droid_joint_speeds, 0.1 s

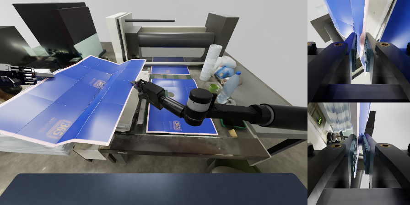R joints -3 64 -108 7 40 -14, 569 105 331, 73 67 -12, 2 16 99, 9. L joints -13 -3 -69 34 -80 6, 585 538 366, 60 -68 -42, 5 56 -83, 9. Torso joints 297. Base. Camera 110 1 647, 71 0 -70, 0 -100 -1

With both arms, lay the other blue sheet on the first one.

[0.00, 0.00, 0.00, 0.00, 0.00, 0.00, 1.00, 0.00, 0.00, 0.00, 0.00, 0.00, 0.00, 1.00, 0.000, -0.006, -0.047, 0.01]
